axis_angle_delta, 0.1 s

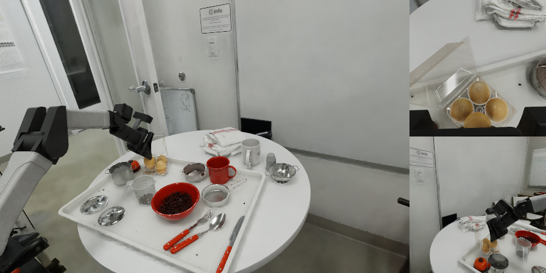R 593 175 102, 65 -9 -75, -17 -99 -2, 35. Camera 46 -511 560, 74 51 -43, 52 -85 -12

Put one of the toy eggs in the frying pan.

position: 0.3 -0.3 6.1; rotation: 0.15 -0.99 -0.01 1.6; gripper: 2.4
